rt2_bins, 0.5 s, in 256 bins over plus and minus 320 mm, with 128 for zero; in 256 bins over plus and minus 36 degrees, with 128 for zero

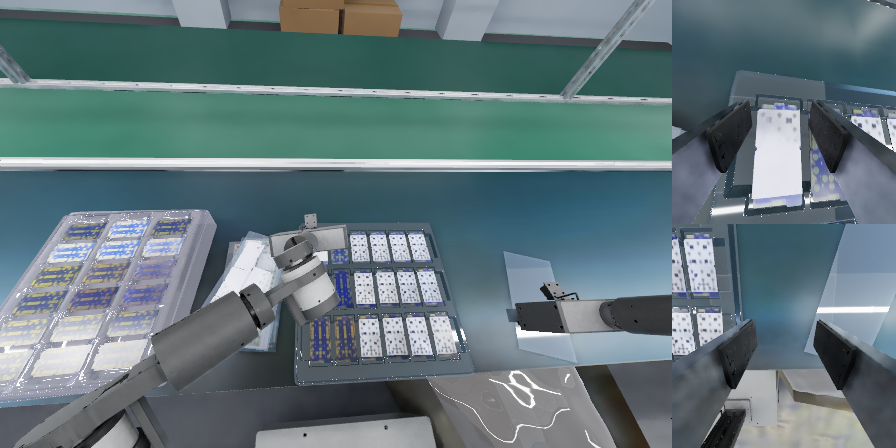R 397 -332 115, 25 -1 -97, -1 -100 0, 48. L 639 78 40, 59 -13 -79, 1 -98 17, 49. Camera 284 90 620, 55 -9 -83, -6 -100 7

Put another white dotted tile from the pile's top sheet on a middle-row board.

0 128 128 128 128 128 128 111 128 128 134 128 128 128 98
